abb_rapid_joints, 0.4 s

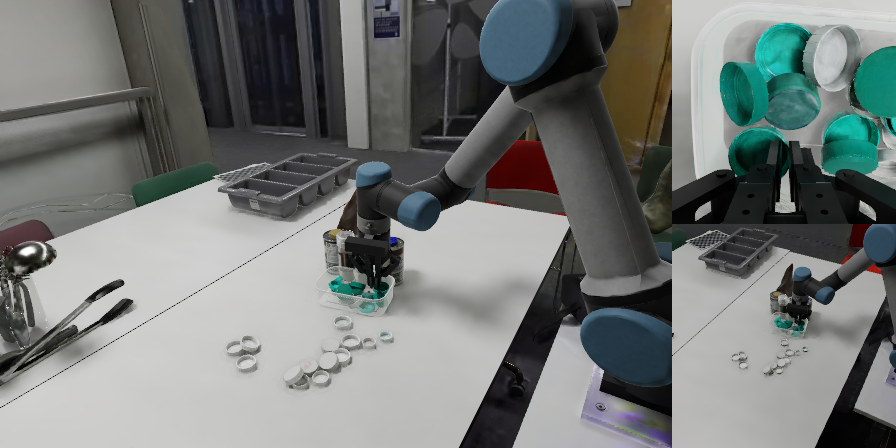R joints -194 -63 116 -149 -94 -121, 565 -23 46, 7 -8 -99, 96 28 5, 5. Camera 69 754 617, 56 -72 -41, -80 -59 -6
MoveAbsJ [-194.4,-62.6,115.7,-148.5,-93.7,-121.0], vmax, fine, tool0;
g_MoveTo 5.5;

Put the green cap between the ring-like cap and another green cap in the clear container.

MoveAbsJ [-194.4,-62.5,115.7,-148.6,-93.7,-121.0], vmax, fine, tool0;
g_MoveTo 19.0;
